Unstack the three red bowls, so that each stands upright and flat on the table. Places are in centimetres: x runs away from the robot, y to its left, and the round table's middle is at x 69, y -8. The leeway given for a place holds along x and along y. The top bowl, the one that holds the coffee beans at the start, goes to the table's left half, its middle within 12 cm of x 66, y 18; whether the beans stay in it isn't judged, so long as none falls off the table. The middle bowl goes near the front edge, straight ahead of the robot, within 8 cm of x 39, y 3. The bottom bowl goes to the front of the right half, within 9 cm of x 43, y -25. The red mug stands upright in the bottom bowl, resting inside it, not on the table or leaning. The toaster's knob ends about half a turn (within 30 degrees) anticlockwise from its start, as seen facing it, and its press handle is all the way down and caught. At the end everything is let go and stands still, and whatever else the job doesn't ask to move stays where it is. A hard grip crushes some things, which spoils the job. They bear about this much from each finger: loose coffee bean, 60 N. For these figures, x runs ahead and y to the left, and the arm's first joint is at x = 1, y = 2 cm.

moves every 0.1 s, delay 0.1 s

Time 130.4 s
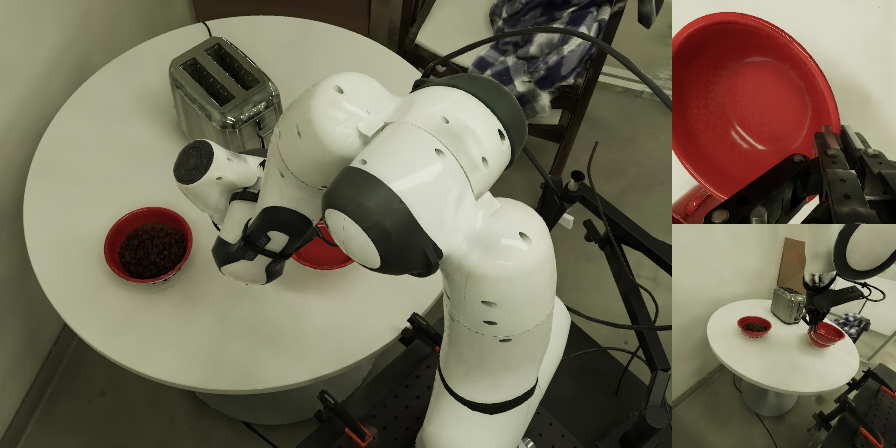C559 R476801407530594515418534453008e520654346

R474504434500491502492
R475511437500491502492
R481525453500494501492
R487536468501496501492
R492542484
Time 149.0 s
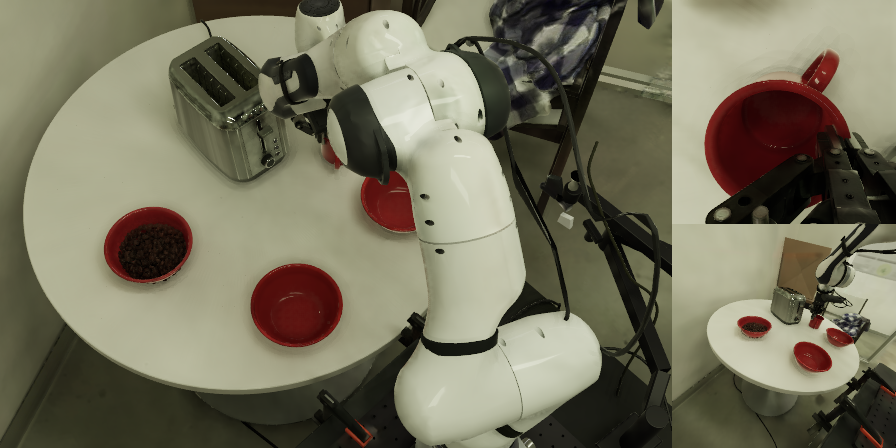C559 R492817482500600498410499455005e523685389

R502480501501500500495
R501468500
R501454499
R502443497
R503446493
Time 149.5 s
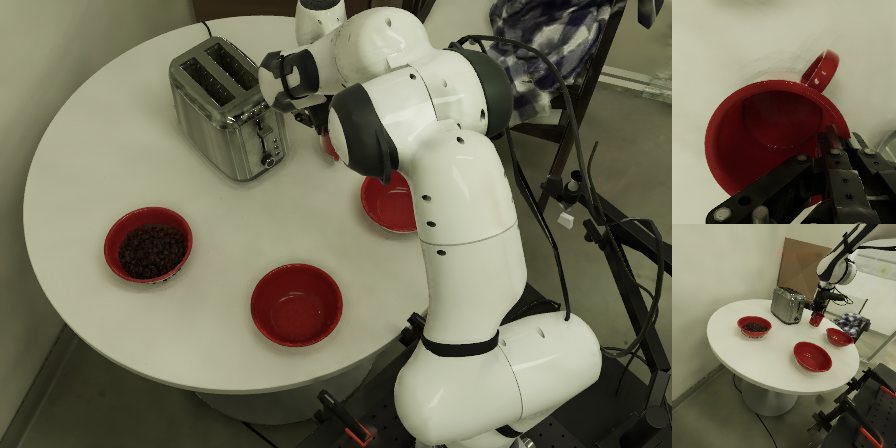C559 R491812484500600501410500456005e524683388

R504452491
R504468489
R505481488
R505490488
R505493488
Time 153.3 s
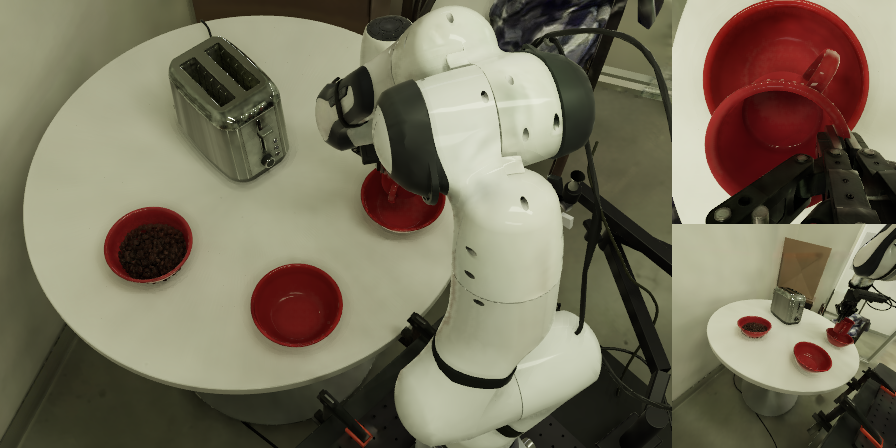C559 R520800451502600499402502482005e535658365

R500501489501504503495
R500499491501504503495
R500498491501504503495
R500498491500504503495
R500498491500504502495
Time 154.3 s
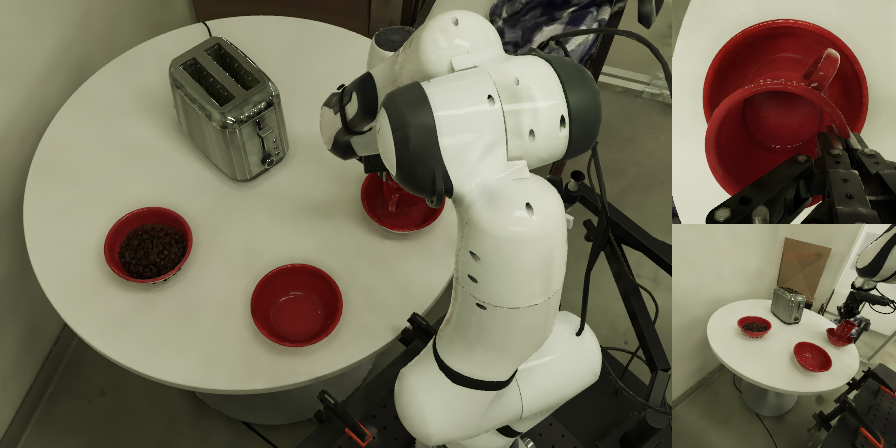C559 R521801448500600499401500487005e536657363

hold
R499502501
R500502501
R500502502
R500502502
R500502502
R500502502
R500502502
R500502502
R500507502
R500512503
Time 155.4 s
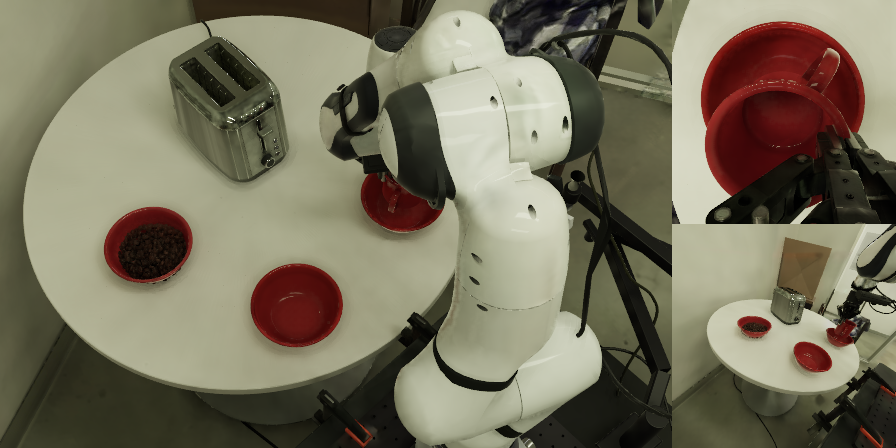C559 R521800447500600499401500486005e537657363

R500522504
R500530505
R500533505
R500533505
R500528506
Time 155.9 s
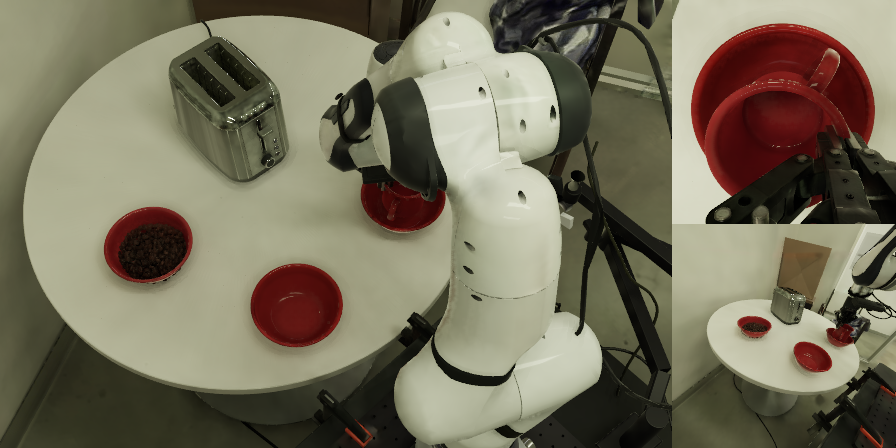C559 R521808447500600499401500488005e535660367

R500522507
R500516507
R500511507
R499506506
R499503505
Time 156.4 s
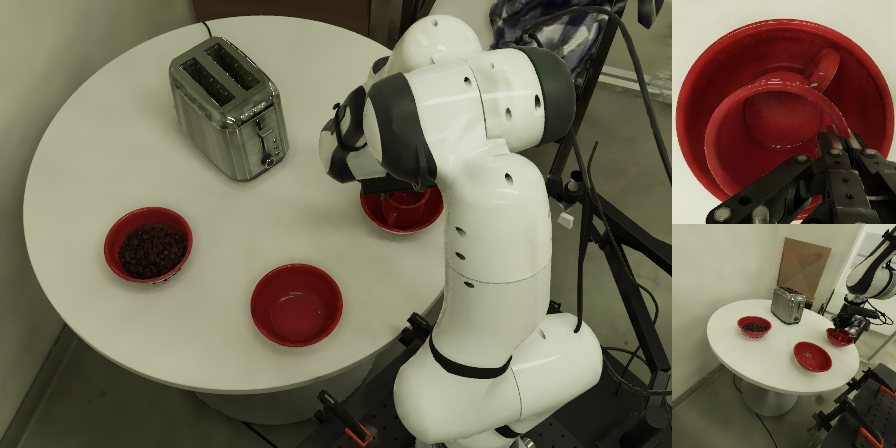C559 R521816447501600499401500488005e533663372

R499501505
R499501505
R500501505
R500501505
R500501504
R500501503
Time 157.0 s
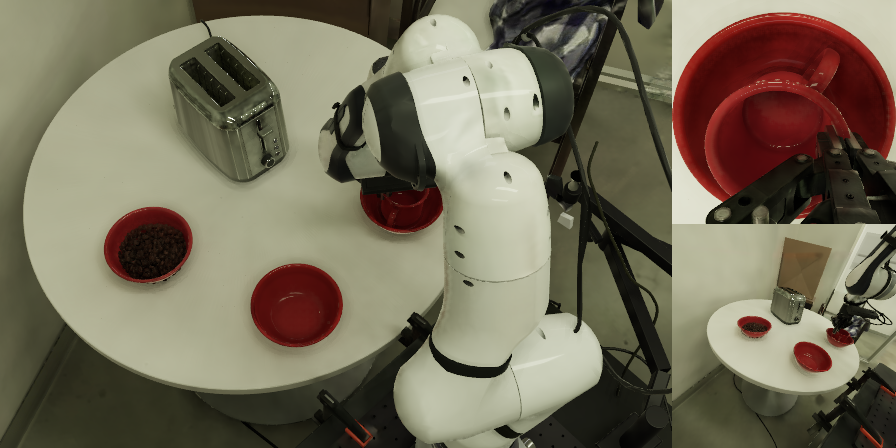C559 R521816448500600499401500487005e533664373

hold
hold
hold
hold
hold
R501500499500500500536
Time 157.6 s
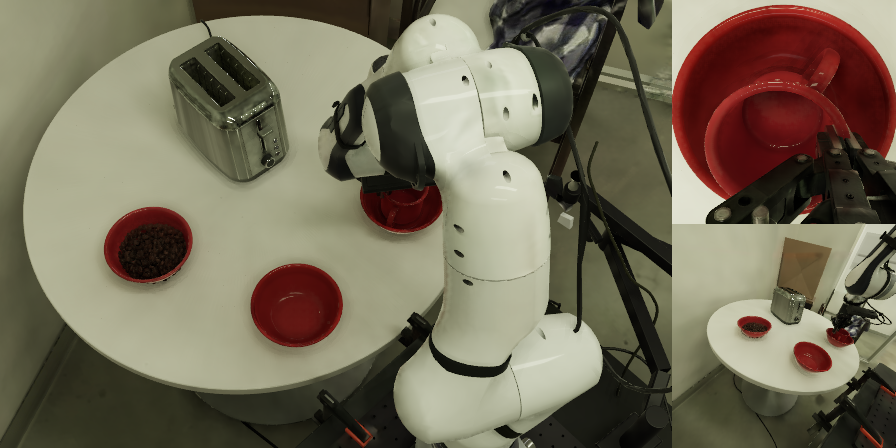C559 R521816449500600499401500486005e533664373

R501499499500500500536
R501499499500500500534
R500499499500500500524
R500489499500500500516
R500480500500500500507
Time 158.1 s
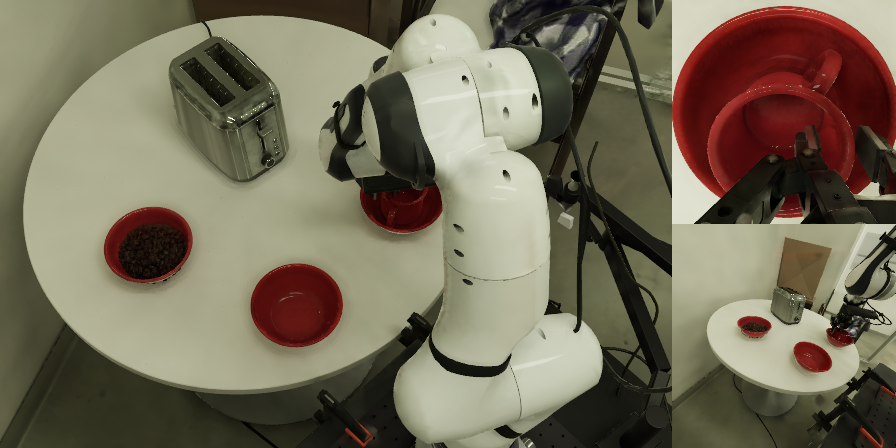C559 R521816448500600499401500486037e533664373

R497460500499502500500
R495442499497505500500
R486439502492514501506
R479444505488522501506
R470458508484529501510
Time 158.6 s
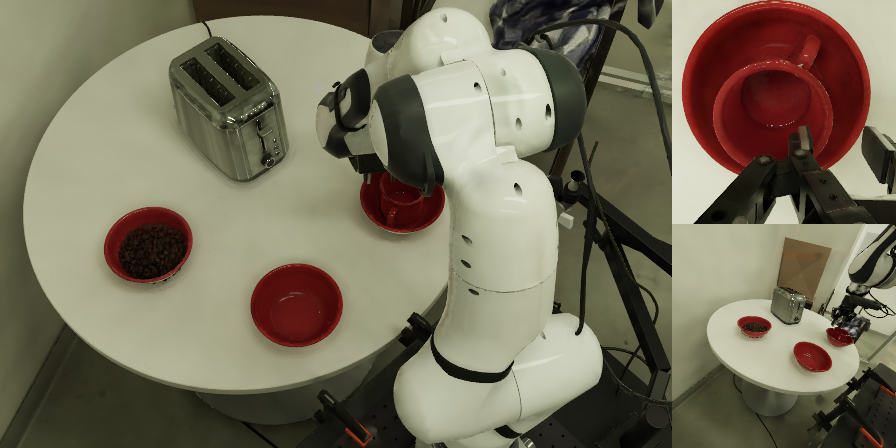C559 R518805451498600496400498492044e535661369

R464472511481533502505
R461483515480535501509
R461489518479536501505
R464493520479535500509
R466494520480533500505
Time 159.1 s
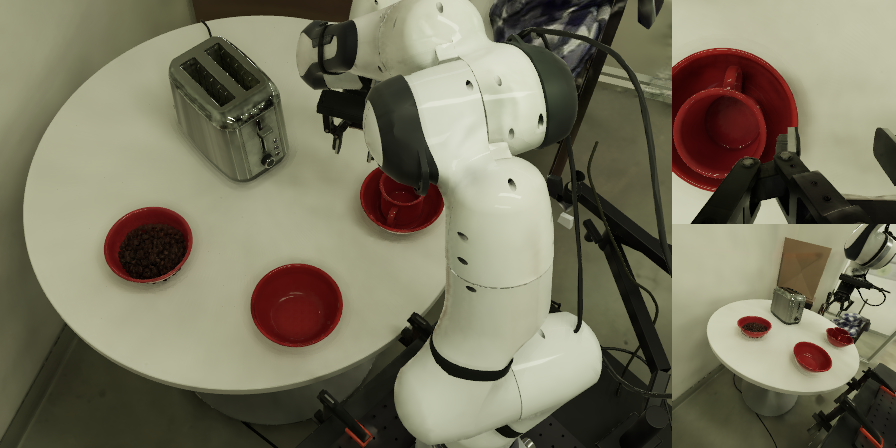C559 R504793455487596477405495532057e533663371

R473495517483527499506
R480495514486522498500
R490496509490515497500
R497496505493510497500
R502496501495506497500
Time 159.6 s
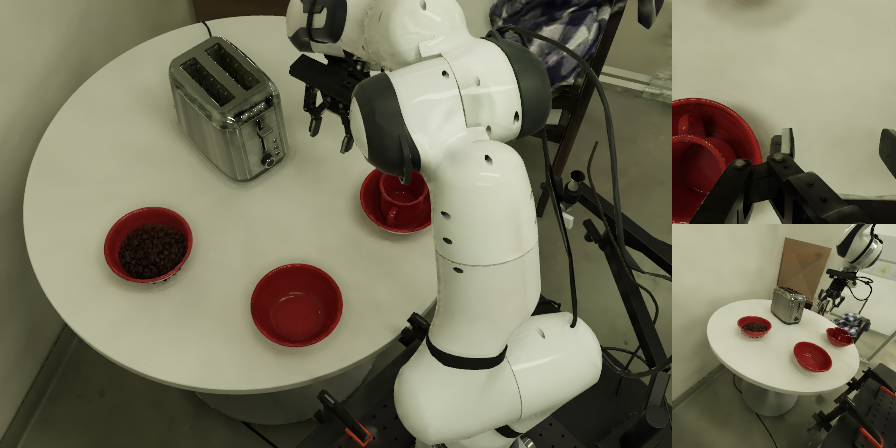C559 R494793460477592467418500557064e530670380

R504495499496504497500
R504495498496503497500
R504495497497503497500
R503496498498502497500
R502498499499501498500
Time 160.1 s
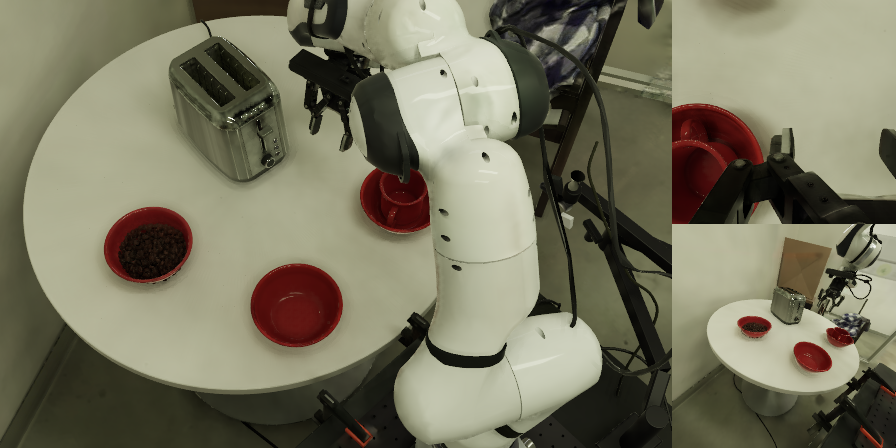C559 R495792461477591465420502559064e530672381

R501499498
hold
R500502497499501499500e498500500
R498506494497505499500e497502501
R495511488493511500500e495504502
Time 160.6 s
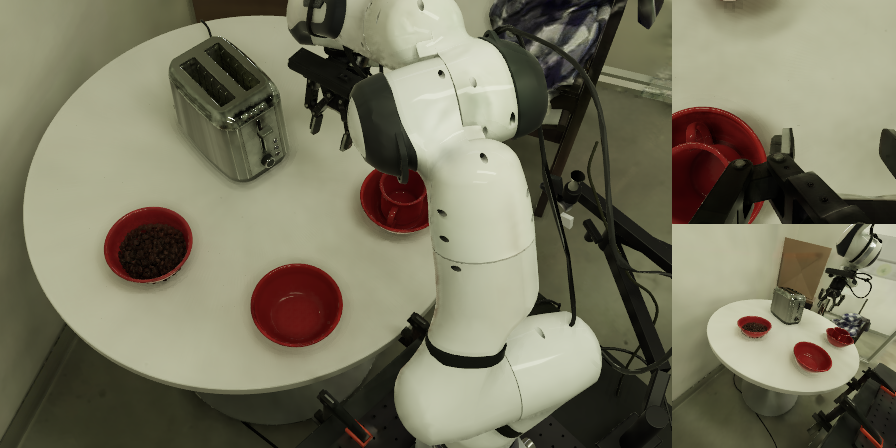C559 R495791460477591464421504561064e529672381

R491518482489519501500e492507504
R487523476485526502500e488509505
R484527473481533501500e485511505
R483529471478538500500e483512505
R481528472476542499500e480513504
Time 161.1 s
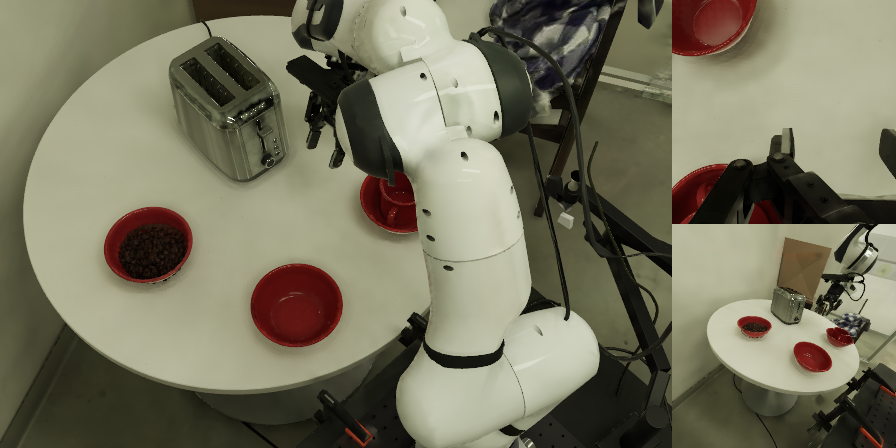C559 R490798454466584457440516579064e525675382

R481526476474546499500e478514503
R482523483473549499500e476514501
R484520491473550498500e475514500
R488517500474551498500e475514498
R491512508475550499500e474513496
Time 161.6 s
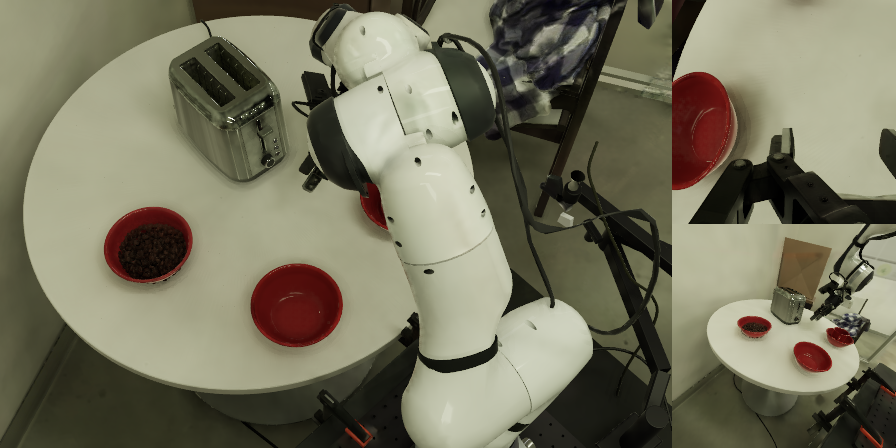C559 R482806448442570458492546588064e516681384

R494508516477549500500e474513494
R498503522479547502500e474512493
R502499527481544503500e475512492
R506495530483541504500e477511491
R510493530486537504500e479509491
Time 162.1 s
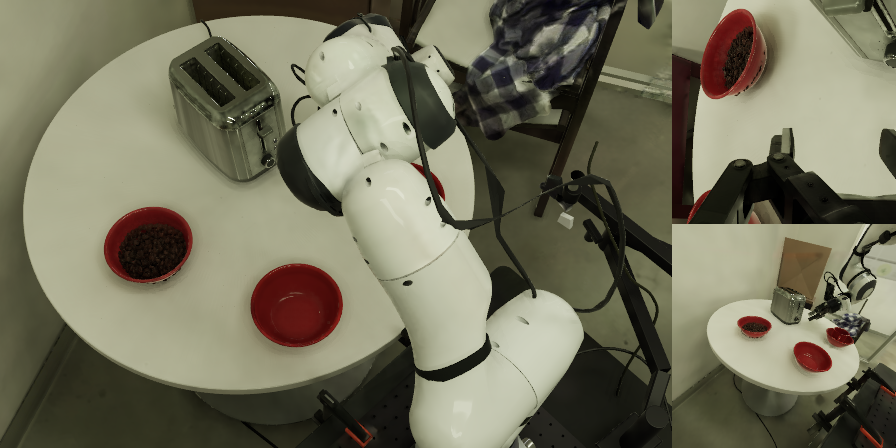C559 R477806456422559480536568564064e507687382

R512491529489532505500e481508491
R513491524491527505500e484506492
R514494519493522504500e488505493
R514498511495516502500e492503495
R514503504496511501500e496501497
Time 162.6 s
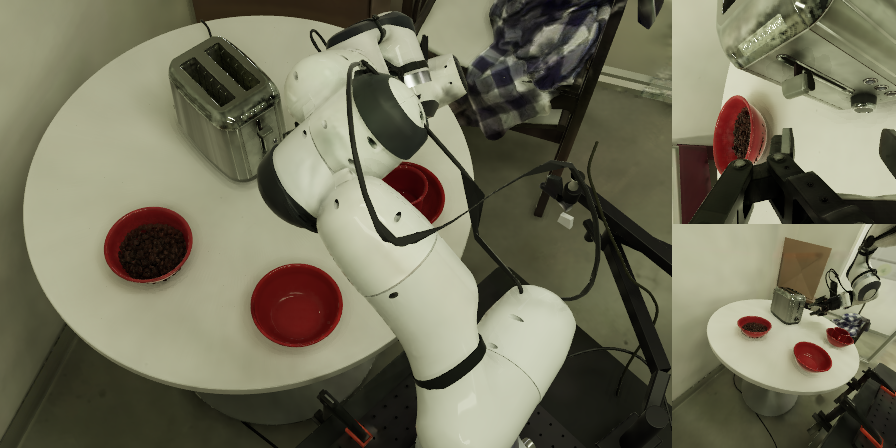C559 R477800468415553500548577542064e500690379

R514506500497508500500
R514508498498507500500
R514508498499506500500
R514508498499506500500
R514508497499506500500
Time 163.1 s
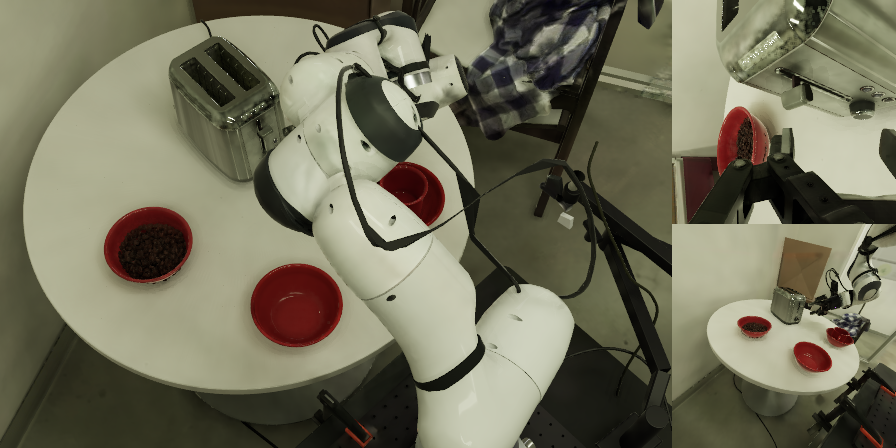C559 R477799469415552503549578538064e499691378

R512507498499505500500
R509505499500503500500
R504502500
R501500502
R500500502
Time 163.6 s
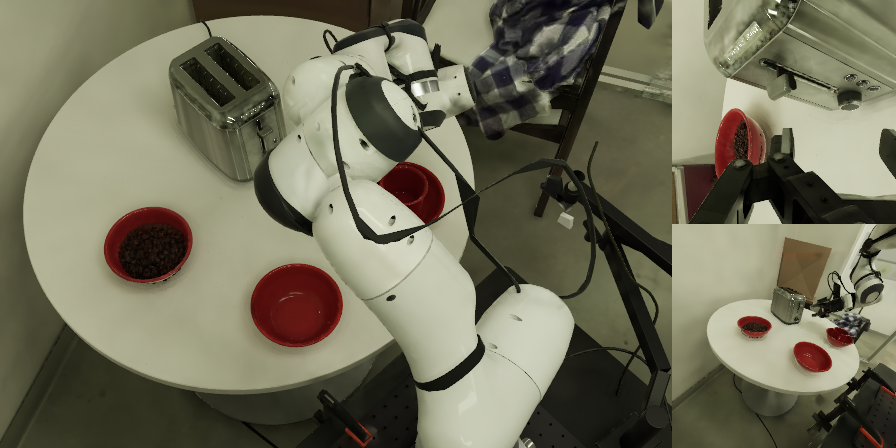C559 R480801468415552506551579534064e499691379

R500500502
R500500502
hold
hold
R499499501
R498499501
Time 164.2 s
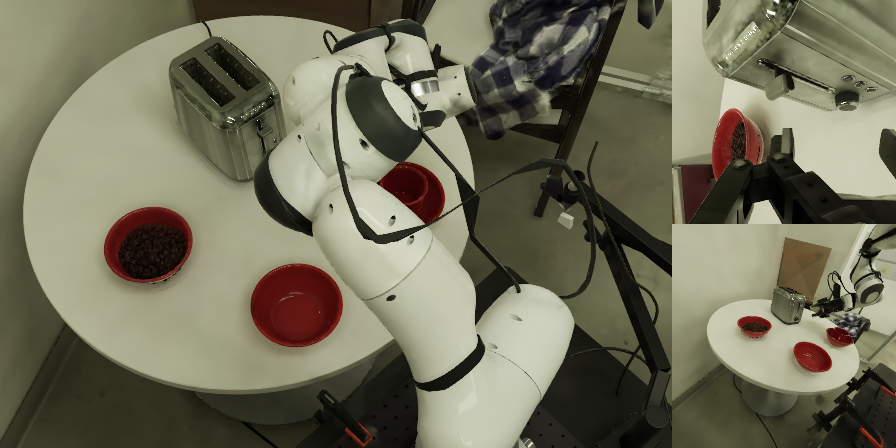C559 R480801468415553506551578535064e499691379

R498499501
R498499501
R495504501
R493510501
R487523501
R483534502
R479544503
R478549504
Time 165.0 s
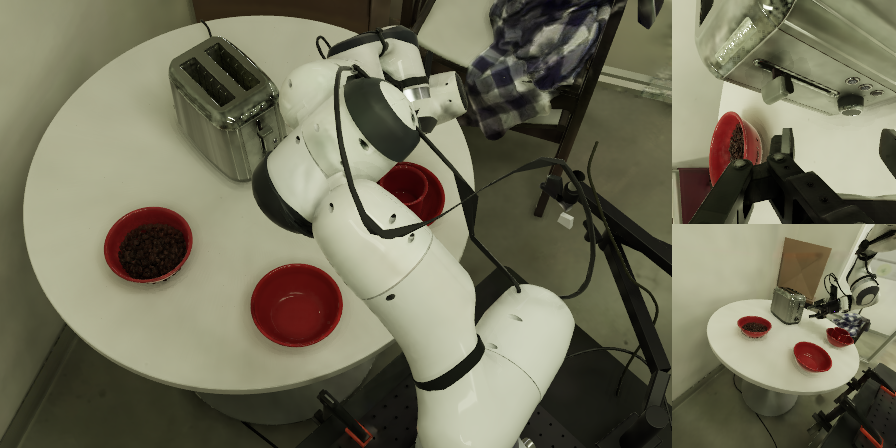C559 R476805468415552507551579536064e498692379

R479545505
R480538507
R484528507
R487520508
R490515507
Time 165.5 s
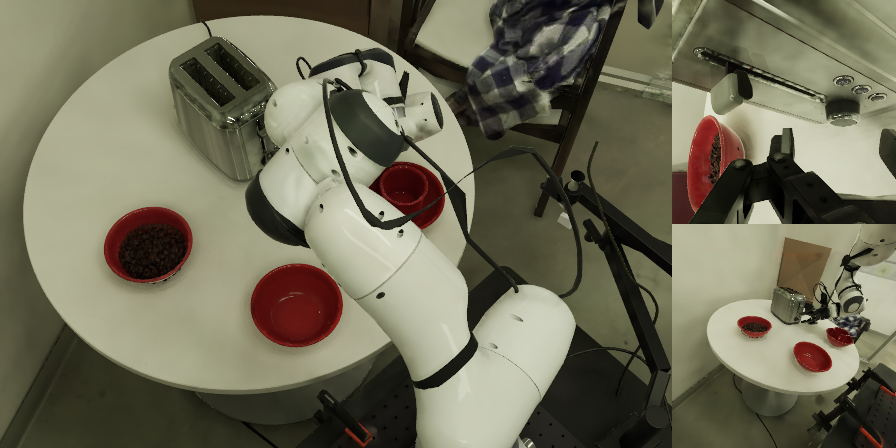C559 R467817468415552506551578536064e495700381

R493513506
R495512505
R497512504
R499511503
R500510503
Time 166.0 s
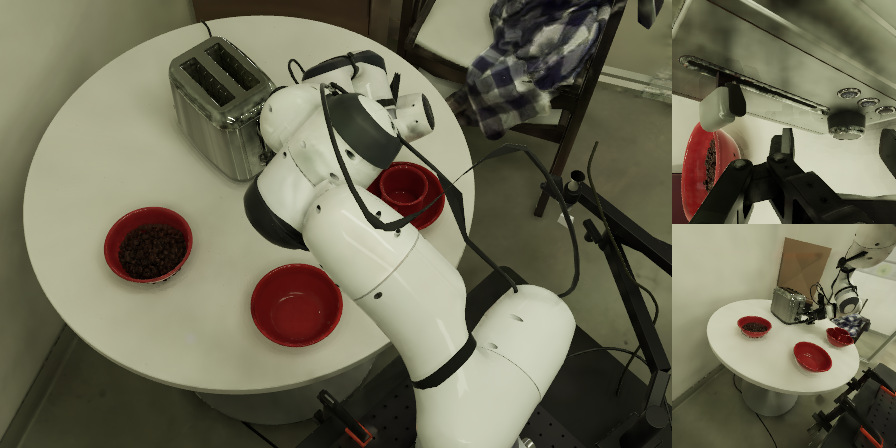C559 R464819469415552506550578537064e494702381

R501509503498500499460
R501508503498500499460
R501508502498500499460
R502508502497501499460
R502508501498501500460
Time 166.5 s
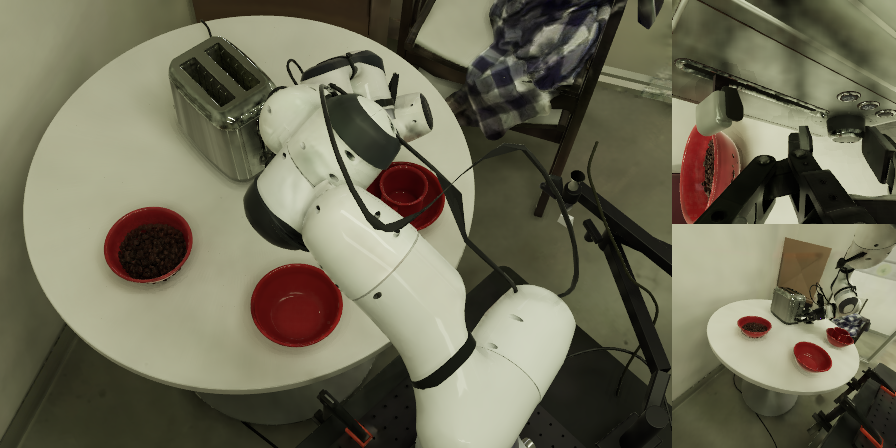C559 R464820470415552506551578537037e494703381

R500505500498500500467
R498502499499499501474
R498502499499499500474
R498502499499499500474
R498502499
R498502499
R498502499
R498502499
R498502499500499498490
R498503499502499496490
R498503499506499492490
R499503500510498488490
R499503500514497483490
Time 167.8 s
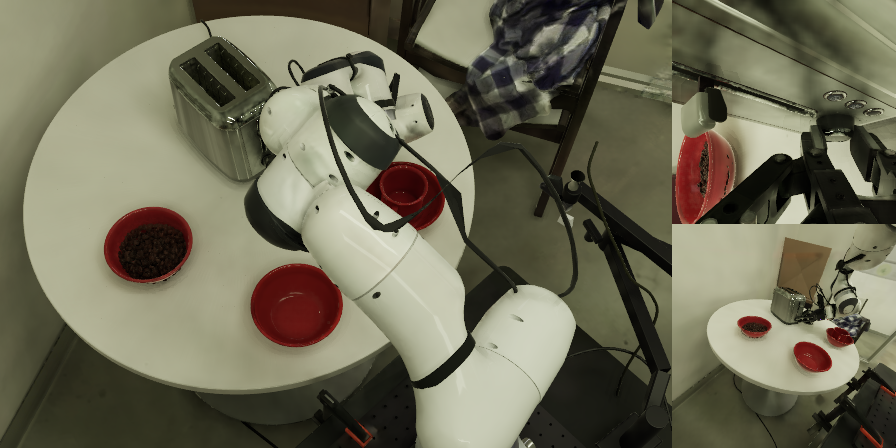C559 R465821470416554507552577537026e493704380

R499504500517497479490
R499504500519497477490
R500504500520498477490
R500504501520498477490
R500504501519498478490
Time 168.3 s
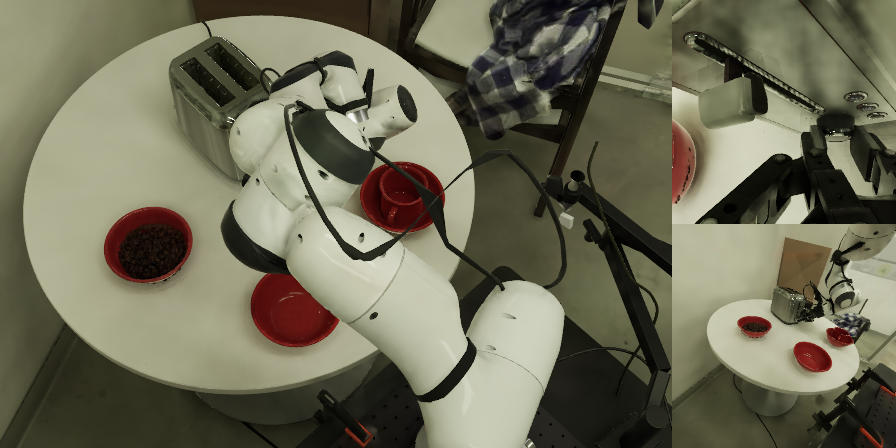C559 R465821470429569514565557551026e486701371

R500504501519498479490
R500504501519498480490
R500504501519498480490
R500504501519498481490
R501504501518498481490
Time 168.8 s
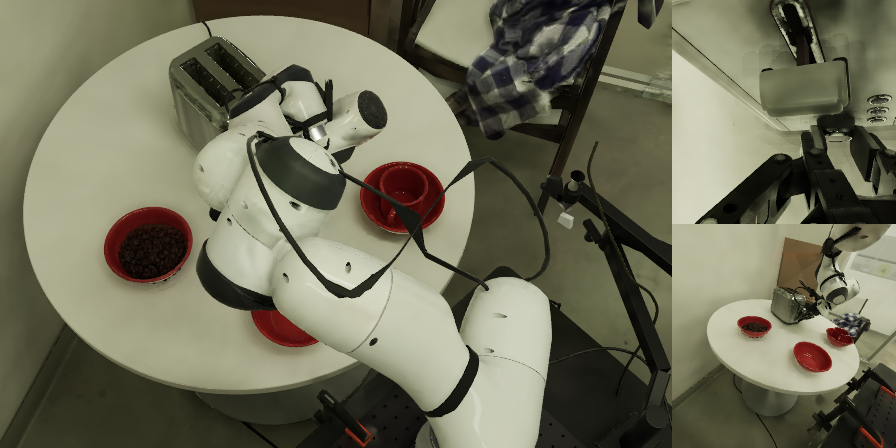C559 R465821470446579529574527562026e479700359

R501503502518498480490
R501503502518497480490
R501503502518497480490
R501503502518497480490
R501503502517497480490
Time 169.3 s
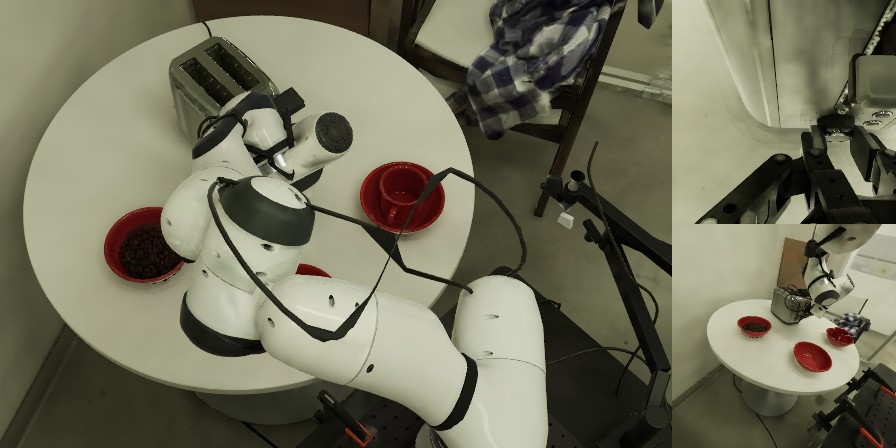C559 R466821471464582545575496566026e473705347

R502503502517497480490
R502503502517497480490
R502503502517497481490
R502503503517497481490
R502503503516497482490
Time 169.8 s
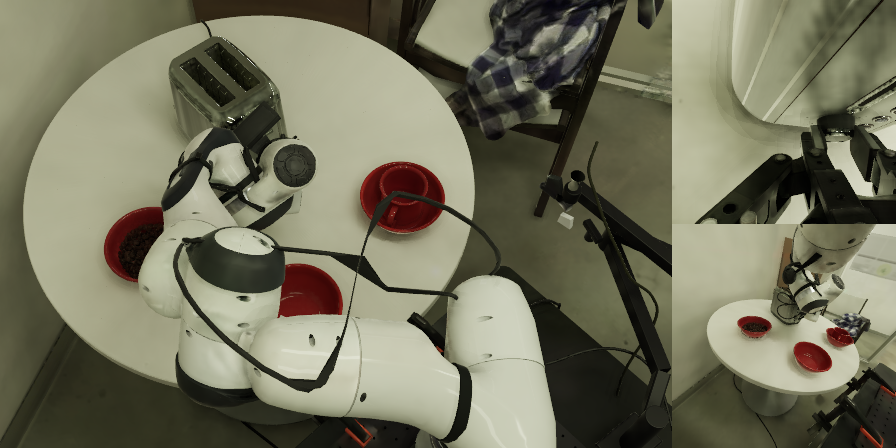C559 R466821471482578560569466564026e468716336

R502502503515497483490
R502502503512497485490
R502502503511497487490
R502502503508497490490
R502502503506498492490e500513499
